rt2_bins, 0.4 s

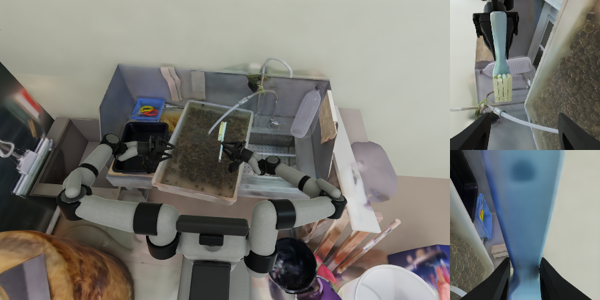R 421 -16 344, 41 91 0, 24 -11 97, 23. L 358 202 379, 15 -92 -36, -26 31 -91, 54. Camera -152 -21 1277, 51 0 -86, 4 -100 3

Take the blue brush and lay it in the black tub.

0 135 190 128 139 131 124 255 132 90 121 112 129 131 100
